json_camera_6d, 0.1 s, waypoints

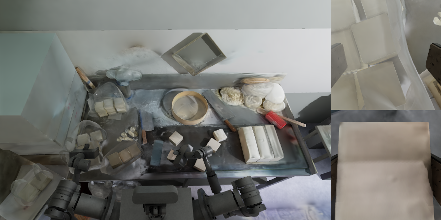R 63 336 1379, -46 25 86, 48 -74 47, 72. L -503 268 1299, -5 -2 100, 100 -3 4, 78. Camera 1400, 1 -52 -85
{"right": {"position": [0.063, 0.336, 1.379], "rotation": [-0.750, -0.623, -0.221, 0.479, -0.742, 0.469], "gripper": 0.072}, "left": {"position": [-0.503, 0.268, 1.299], "rotation": [-0.028, -0.999, -0.025, 0.999, -0.029, 0.044], "gripper": 0.078}}

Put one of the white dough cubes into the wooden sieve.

{"right": {"position": [0.062, 0.318, 1.357], "rotation": [-0.752, -0.624, -0.214, 0.476, -0.738, 0.478], "gripper": 0.071}, "left": {"position": [-0.503, 0.268, 1.299], "rotation": [-0.027, -0.999, -0.025, 0.999, -0.028, 0.044], "gripper": 0.078}}
